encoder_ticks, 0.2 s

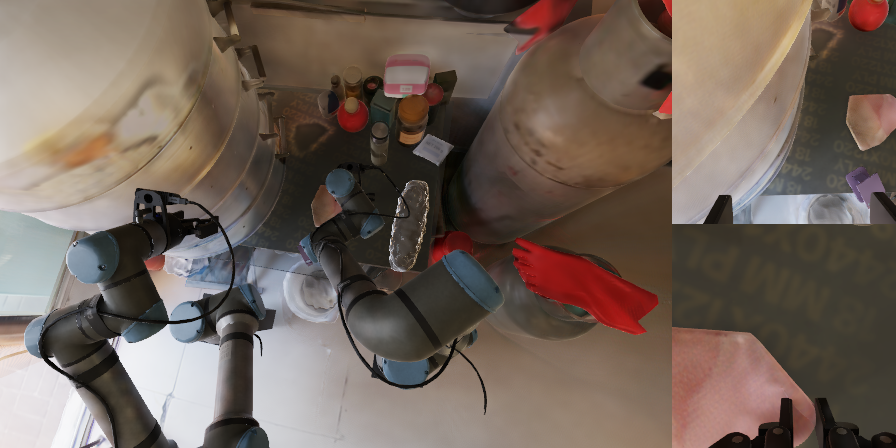R joints -47 -105 -122 -41 80 37, 483 -102 566, 19 -10 -98, 10 -99 12, 18. L joints -62 -37 -113 -95 77 25, 269 234 949, 48 -1 -88, 0 -100 1, 88. Camera 126 -215 1715, 22 15 -96, 17 -98 -11
1518,857,664,1587,2958,2469,18,1348,1630,758,967,2928,2338,88

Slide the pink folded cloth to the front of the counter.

1527,899,595,1611,2957,2484,0,1348,1630,758,967,2928,2338,88
